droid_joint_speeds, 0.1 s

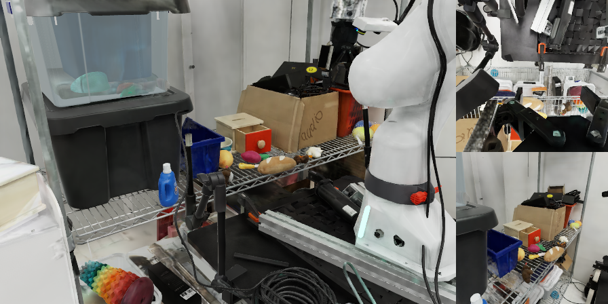R joints -8 -32 -19 -153 -8 120 -26, 323 -154 343, -1 8 -100, -10 99 8, 88. Camera -428 650 569, 80 -48 -37, -52 -85 -1

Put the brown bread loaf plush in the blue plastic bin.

[0.31, 0.57, 0.13, 0.37, 0.27, 0.45, 0.30, 0.00]
